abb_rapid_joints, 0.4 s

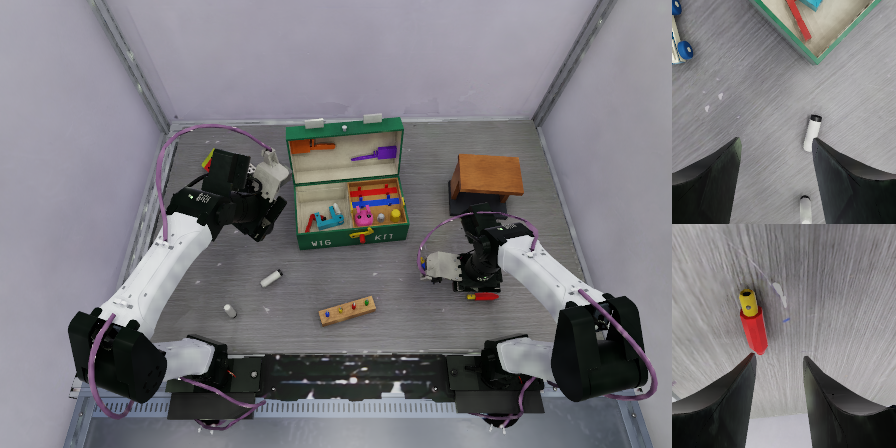R joints 12 73 41 -54 1 -76, 195 -304 57, 8 -1 -100, 100 -3 8, 35. L joints -18 72 66 -47 8 21, 291 199 193, 50 -30 -81, -63 -77 -11, 52. Camera -159 17 955, 50 2 -87, 0 -100 -2
T_ROB_R: MoveAbsJ [12.2,72.6,40.7,-53.8,1.5,-76.4], vmax, fine, tool0;
T_ROB_R: g_MoveTo 34.7;
T_ROB_L: MoveAbsJ [-18.1,71.8,65.8,-47.3,8.0,20.9], vmax, fine, tool0;
T_ROB_L: g_MoveTo 52.0;

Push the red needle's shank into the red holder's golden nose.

T_ROB_R: MoveAbsJ [12.5,73.1,40.5,-57.0,0.8,-78.5], vmax, fine, tool0;
T_ROB_R: g_MoveTo 35.4;
T_ROB_L: MoveAbsJ [-11.3,39.2,49.0,-49.6,-3.7,-2.7], vmax, fine, tool0;
T_ROB_L: g_MoveTo 50.7;
